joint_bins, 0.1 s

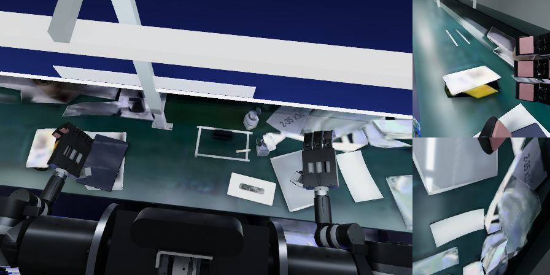R joints 96 -53 -121 -126 -34 47 36, 388 -403 236, 51 51 -69, 71 -70 0, 101, tips -34 87 165, 25 195 215, 22 222 191, 22 240 160. L joints 92 36 119 120 31 -35 152, 344 539 177, 29 -22 -93, -83 -54 -13, 57, tips -25 -97 158, -24 -156 169, -30 -178 145, -30 -195 116. Camera 22 -24 1405, 34 2 -94, 11 -99 2

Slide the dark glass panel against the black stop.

134 136 125 130 141 120 124 221 128 128 128 128 128 128 128 128 128 128 128 128 123 125 128 127 111 125 132 119 128 128 128 128 128 128 128 128 128 128 128 128
